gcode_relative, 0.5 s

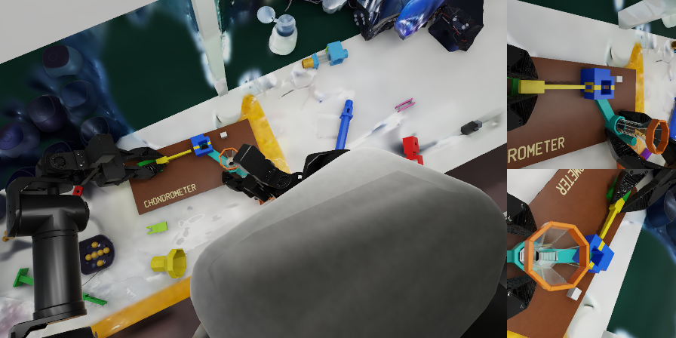R 335 26 27, 56 40 -72, 58 -82 -1, 44. L 405 193 34, 0 -71 -70, -100 0 0, 16. Camera 145 34 873, 19 -7 -98, -34 -94 0

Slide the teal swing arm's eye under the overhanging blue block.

T1 G91 G1 X-30.4 Y-28.3 Z58.2 A-3.8 B0.3 C7.4 S52.4
T2 G91 G1 X0.0 Y0.0 Z0.0 A0.0 B0.0 C0.0 S0.0
